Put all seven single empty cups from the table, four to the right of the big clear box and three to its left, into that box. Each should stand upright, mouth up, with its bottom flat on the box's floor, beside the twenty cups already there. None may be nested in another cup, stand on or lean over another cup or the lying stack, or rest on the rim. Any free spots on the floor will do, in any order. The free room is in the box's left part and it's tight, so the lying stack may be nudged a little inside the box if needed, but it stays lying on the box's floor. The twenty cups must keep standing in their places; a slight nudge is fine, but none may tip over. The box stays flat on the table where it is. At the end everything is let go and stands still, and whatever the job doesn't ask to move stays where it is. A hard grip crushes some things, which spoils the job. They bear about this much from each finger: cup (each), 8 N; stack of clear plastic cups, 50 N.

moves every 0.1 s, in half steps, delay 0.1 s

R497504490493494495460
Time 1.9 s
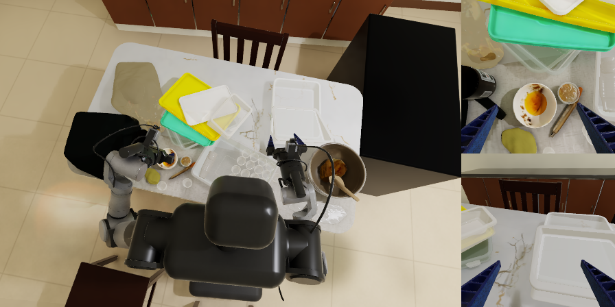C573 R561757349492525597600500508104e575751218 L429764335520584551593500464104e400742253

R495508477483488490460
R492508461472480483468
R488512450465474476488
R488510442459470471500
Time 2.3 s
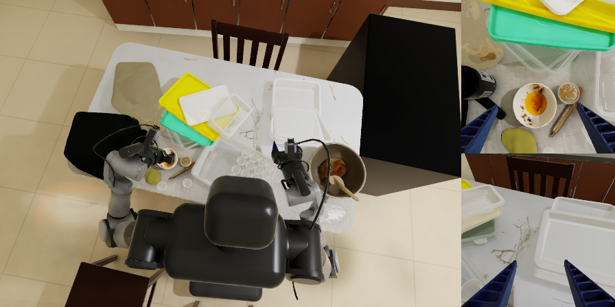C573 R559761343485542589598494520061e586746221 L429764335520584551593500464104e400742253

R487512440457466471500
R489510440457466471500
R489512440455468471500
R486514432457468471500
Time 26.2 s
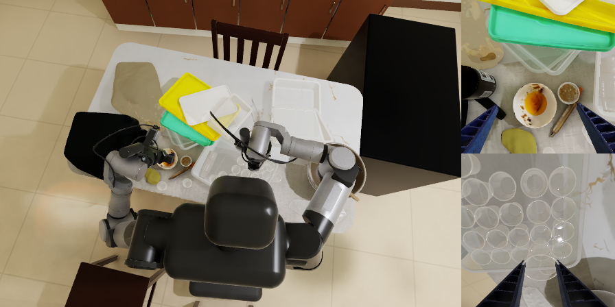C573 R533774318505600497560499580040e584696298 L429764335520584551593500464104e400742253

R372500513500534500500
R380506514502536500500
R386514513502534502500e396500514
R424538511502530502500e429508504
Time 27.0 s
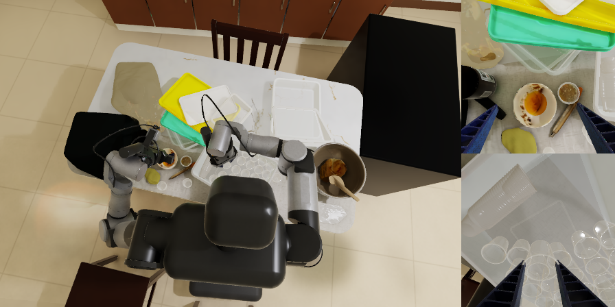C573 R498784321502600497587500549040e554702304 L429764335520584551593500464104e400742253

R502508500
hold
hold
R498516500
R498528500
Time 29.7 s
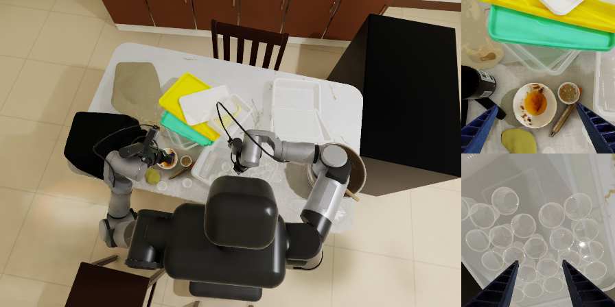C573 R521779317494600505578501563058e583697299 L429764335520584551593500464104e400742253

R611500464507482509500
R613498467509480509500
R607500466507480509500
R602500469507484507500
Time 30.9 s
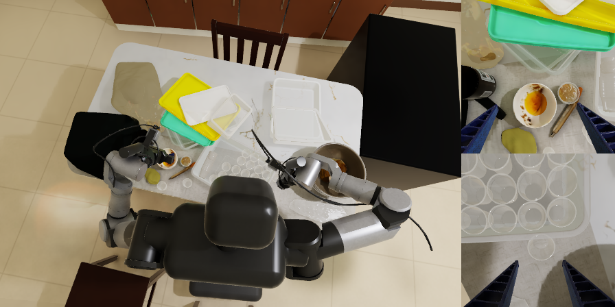C573 R560786306478597514554500584058e618688261 L429764335520584551593500464104e400742253

R498518504
R495534507
R491542505498500500495
R491540505498500500495
R491534505500500500495
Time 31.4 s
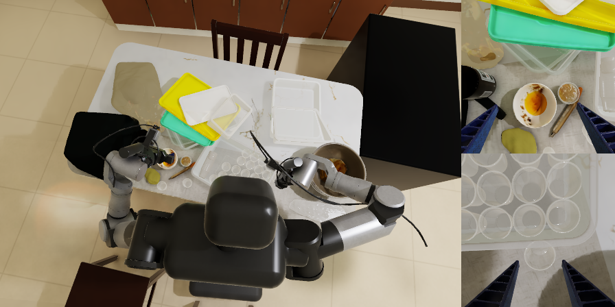C573 R559791307478597514554500584057e617692263 L429764335520584551593500464104e400742253

R494530503500502500495
R496516502498502500495
R500506500498500500495
R502500502500500500495
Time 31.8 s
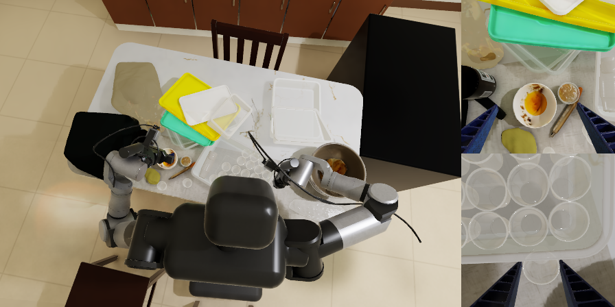C573 R558797308478597514554500584049e616696265 L429764335520584551593500464104e400742253

R500498502500500500495
R500498500500500500495
R500500500500500500495
R500500500500500500495
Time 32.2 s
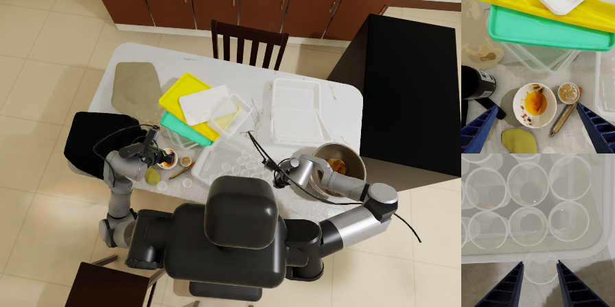C573 R558797308478597514554500584043e616696265 L429764335520584551593500464104e400742253

hold
hold
R506472497
R513442493
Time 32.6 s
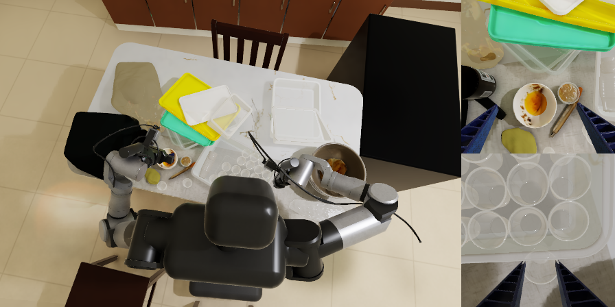C573 R558796307478597513554501584040e616695264 L429764335520584551593500464104e400742253

R515428496
R513428493
R508456497
R502486502
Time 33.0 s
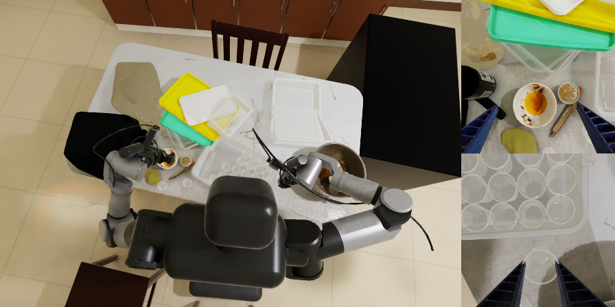C573 R561784306479597513555501584040e619686260 L429764335520584551593500464104e400742253

hold
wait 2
R503478494502502500500
R509458491
R468452500500508500500
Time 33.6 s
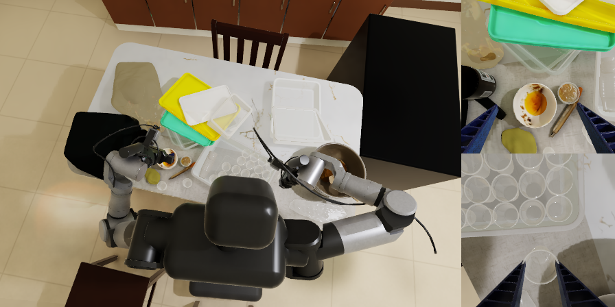C573 R561781305478597514555500584040e619684259 L429764335520584551593500464104e400742253

R422456511500512500500
R383474519502506502500
R374490526502506500500
R366498525502506500500
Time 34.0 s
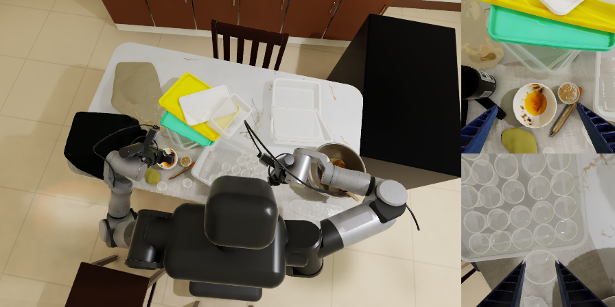C573 R546774307480597515562500578040e613688271 L429764335520584551593500464104e400742253

R370498527502508500500e402568603
R372500526500508500500e389560590
R372498528500510502500
R372498528500510500500
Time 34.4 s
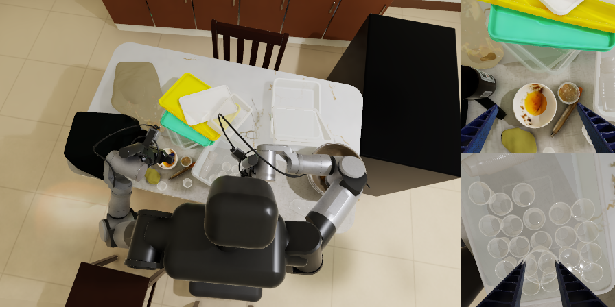C573 R518773312481597517567500574040e592701292 L429764335520584551593500464104e400742253

R374500528500510498500
R378506526500510498500
R386514527500510500500
R425538520500510500500e421532503
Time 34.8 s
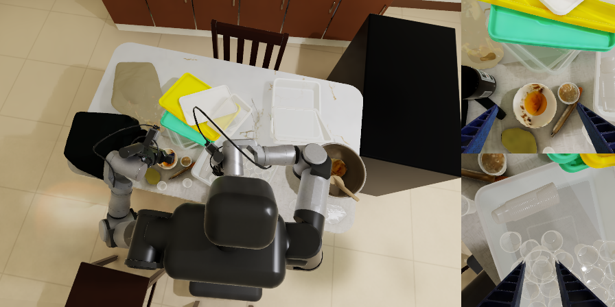C573 R492774317482597518572500570040e567705302 L429764335520584551593500464104e400742253

R460560512500510500500e455542493
R490558501498506498500
R498542498
R502522500
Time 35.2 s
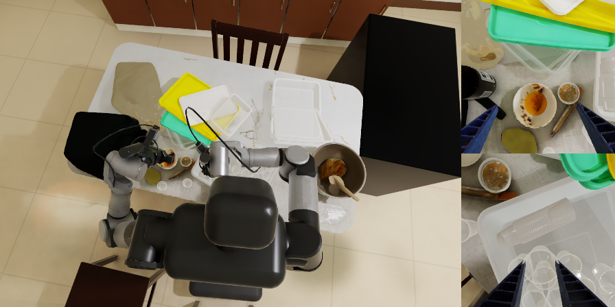C573 R484783319483597519575500566040e557710302 L429764335520584551593500464104e400742253

R500510498
hold
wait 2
R500518500
R498536498
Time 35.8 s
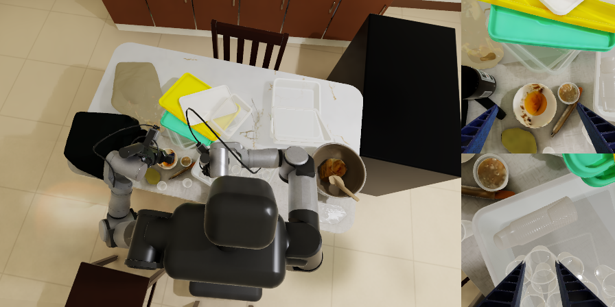C573 R484786319483597519575500566040e557712301 L429764335520584551593500464104e400742253

R500540496
R500536498
R502532500
R502532498
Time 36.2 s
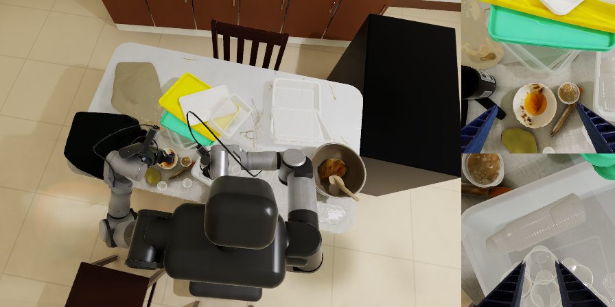C573 R484793319483597519575500566040e556715300 L429764335520584551593500464104e400742253

R502518498500502500509
R500506498500502500509
R500500500500500500506
hold
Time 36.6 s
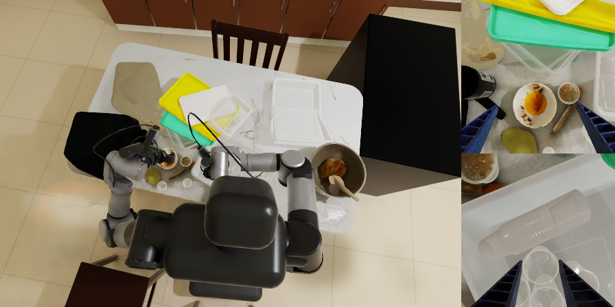C573 R484796319483597520575500566048e556717299 L429764335520584551593500464104e400742253

hold
hold
R500480500 L502502496494506503460
R500458500 L507504493489512509460
R498424504498508500500 L512506487480522516469e454446547
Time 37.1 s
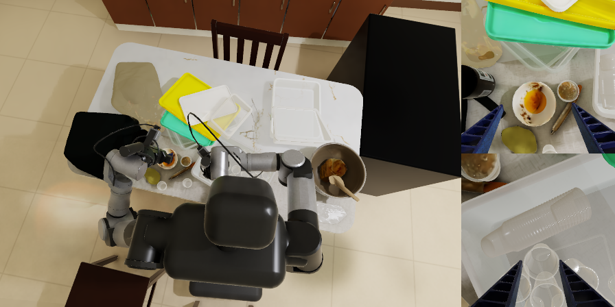C573 R484794318484597519575500566048e556715300 L429764334520585548592500462080e398740255

R500402502496514500500 L516510482471530521488e446428564
R535406494494520497500 L514512481467536526500
R574422484491528495500 L519512478465538526500
R603454476491528495500 L527514471469534523500e483422579
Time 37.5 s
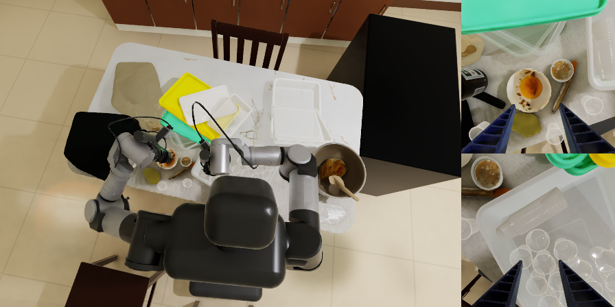C573 R490777317488598516583501555048e560708302 L432766330514596525581503441059e392728268

R612476471492524497500 L533520461473530521500e494430568
R621490464490524497500e608476474 L555530442480522516500
R621490464490526497500e609466466 L571538426487514511500
R623492464491524495500 L572544420489514507500e525508527
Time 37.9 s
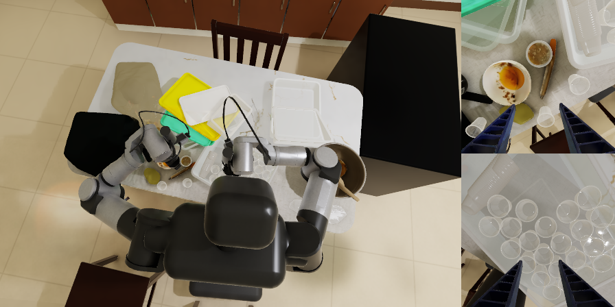C573 R510772311493599511592502540048e577705300 L439770322505600507570502428059e391718280

R621492464490524497500 L557548426489514509500e523508525
R615490467490524497500 L535548442493510505500
R610490468490524497500 L520548450498506502500
R590492474494520497500e567460439 L506538464
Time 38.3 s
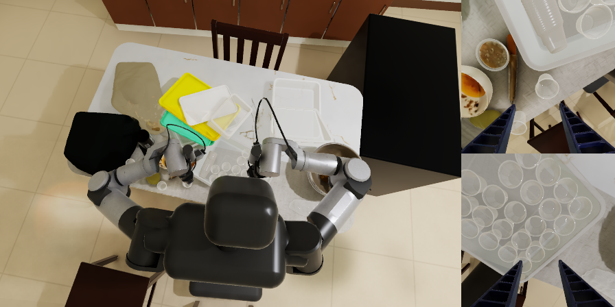C573 R539770303498600504598501520048e599698287 L451781307500600501564500423059e396721284

R575494478494516497500e553462446 L503528474e486478500
R552496484496510498500 L501514490e484462512
R537498490498508498500 L496504498
R515498494
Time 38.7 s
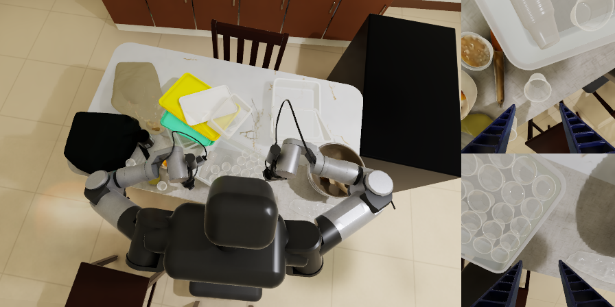C573 R553769299500600500600500510048e609692277 L452786303500600500563500423059e394719284

R504498498 Le498490504
Le498488504
hold
hold
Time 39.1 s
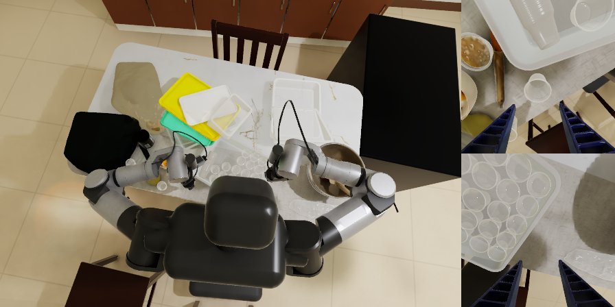C573 R554769299500600500600500509048e610692276 L452786303500600500563500422059e394718284

hold
L500516500
L500534500
L500544498498500500495
L500544498498500500495e500496504
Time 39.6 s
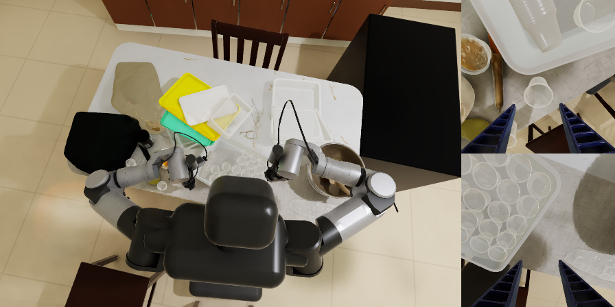C573 R554769299500600500600500509048e610692276 L452790303500600500563500422058e394719284

L500536498500500500495e499490508
L496528502502500502495
L498516500500500500495
L500506500500500500495
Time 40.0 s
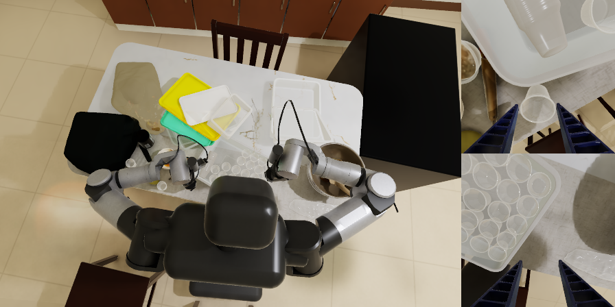C573 R554769299500600500600500509048e610692276 L452797303500600500563500422050e394719284

L498502500500500500495
L498502500500500500495
L500500500500500500495
L498500502500500500495
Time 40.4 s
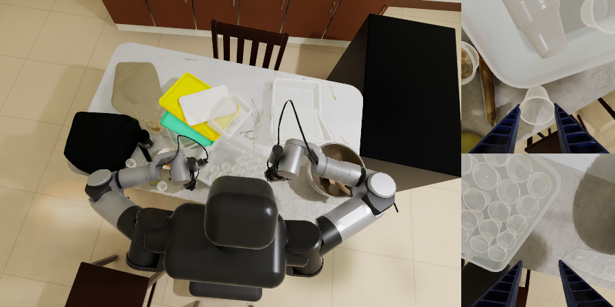C573 R554769299500600500600500509048e610692276 L452797303501600500563500422043e394719284

L498500502500500500495
hold
hold
hold
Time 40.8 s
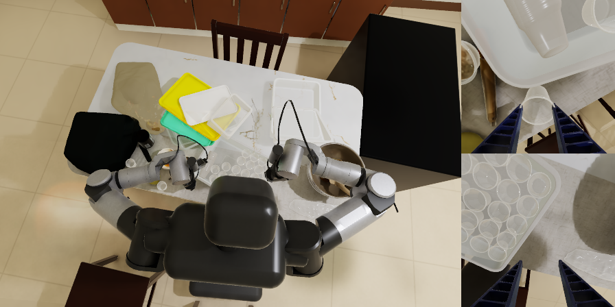C573 R554769299500600500600500509048e610692276 L452797303500600500563500422040e394718284

L500472500
L500442500
L504428504
L504428504
L502458504e498464518
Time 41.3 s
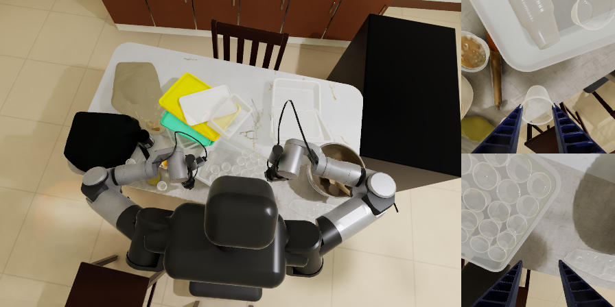C573 R554769299500600500600500509048e610692276 L452788302500600499563499423040e393715286

L501486506e499478512
hold
hold
hold
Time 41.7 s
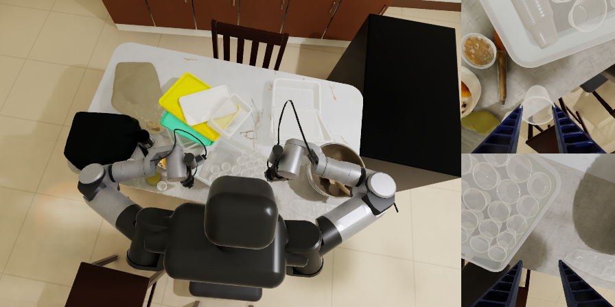C573 R554769299500600500600500509048e610692276 L452783303500600500563500422040e392710287

L504482500500506500500
L506462503500510500500
L533454526502520500500
L557454545502528500500e555474567
L586472560500528498500e579478580
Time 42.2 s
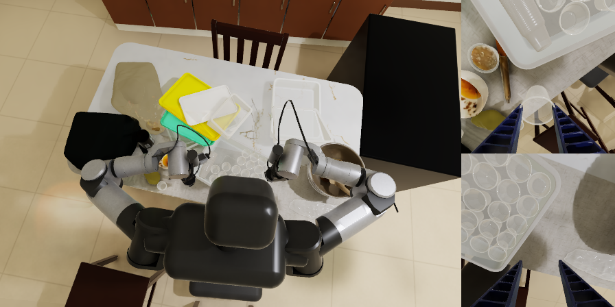C573 R554769299500600500600500509048e610692276 L456776305500600499554499416040e397709293

L592490573502526500500
L598500572502528500500
L598500574502526502500
L591510567500526502500e595478545
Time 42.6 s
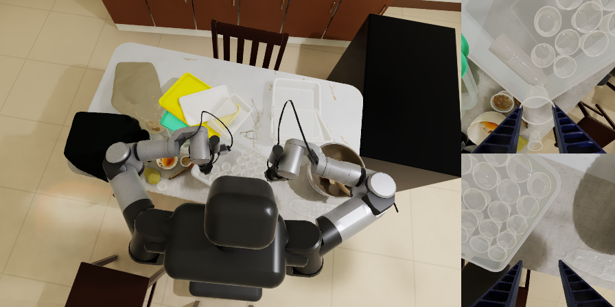C573 R554769299500600500600500509048e610692276 L476774319501600500535500406040e415707307

L582520562500526500500e587474534
L548540542502522502500
L524556521502518500500
L505550507500512500500
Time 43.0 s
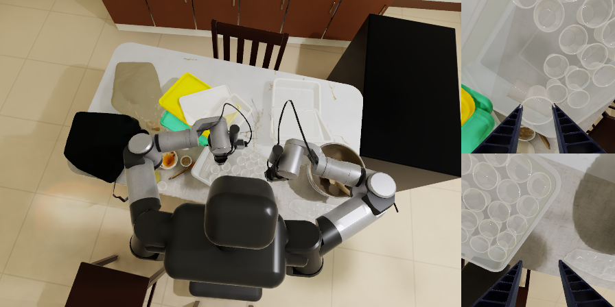C573 R554769299500600500600500509048e610692276 L490778329501600500519500402040e430705313

L500538500498506502500
L500518498
L500508498e500494502
L500502500
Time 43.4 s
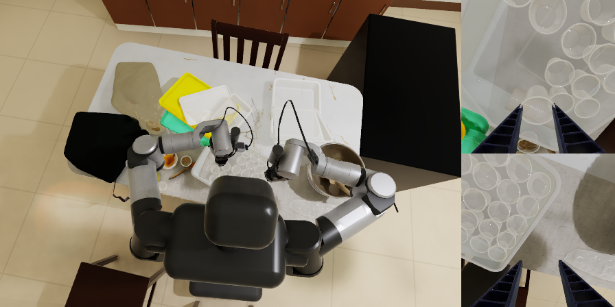C573 R554769299500600500600500509048e610692276 L490785329500600500513500401040e432708312

L498500504
hold
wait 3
L502516502
L504532504
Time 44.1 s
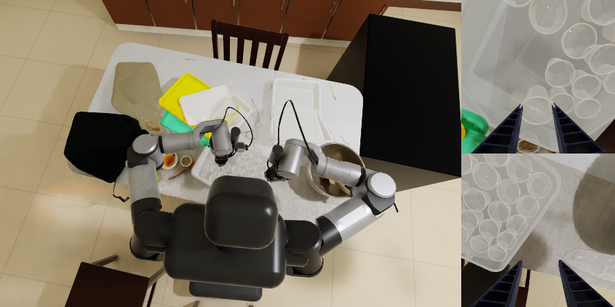C573 R554769299500600500600500509048e610692276 L490786330500600500513500401040e432708312

L502540498
L500538498
L500534498
L500532498
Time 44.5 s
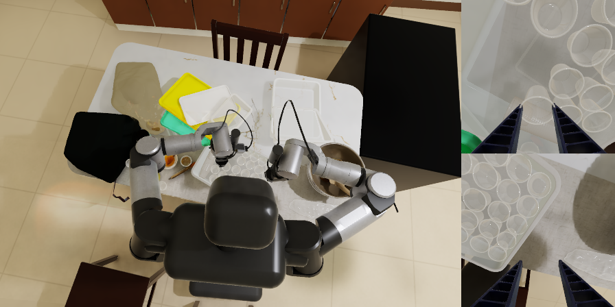C573 R554769299500600500600500509048e610692276 L491793330500600500513500401040e433711311

L500518498500500500508
L500508498500500500508
L502502498500502500506
hold
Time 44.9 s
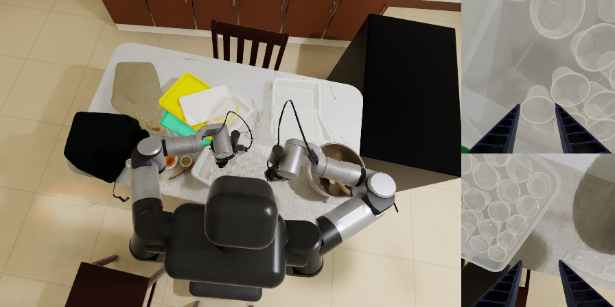C573 R554769299500600500600500509048e610692276 L491796330500600500513500401047e434712311

hold
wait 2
L500480500
L500460500
L494428503502498500500
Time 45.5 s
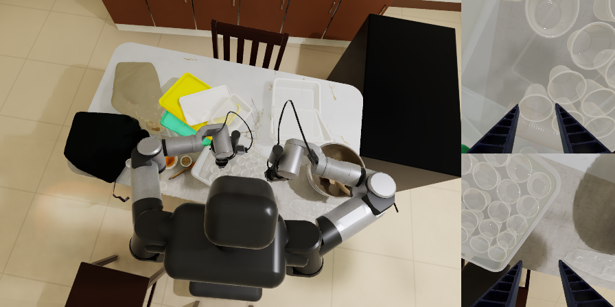C573 R554769299500600500600500509048e610692276 L490795329500600499512499401048e434712311

L486410502
L443430504502496500510
L403458501500496502510
L377484498498494504506
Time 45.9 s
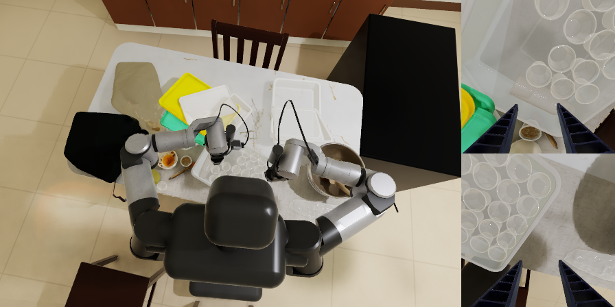C573 R554769299500600500600500509048e610692276 L482780330499600500515500401054e425704311

L380494496
L376500496500496502500
L378500494
L380500494500496502500
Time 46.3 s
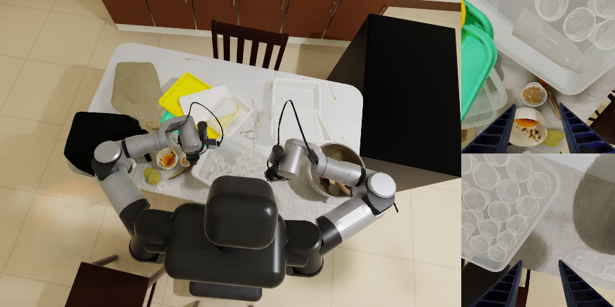C573 R554769299500600500600500509048e610692276 L457779330497600500517500402058e405698303

L378500496500494502500
L378500496498494502500
L376500496498494504500
L375500498500494504500e453474436
